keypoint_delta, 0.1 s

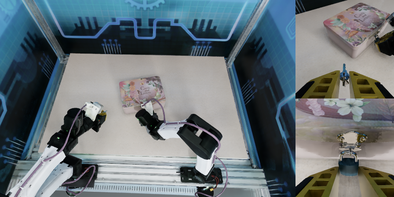R -8 933 437, -17 64 75, 97 -1 23, 24. L -217 803 376, 48 51 72, 83 -1 -55, 12. Camera 965, 0 87 50, 100 0 0

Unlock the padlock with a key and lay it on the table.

R502477505530539464509540454 L500500500490500507510500493
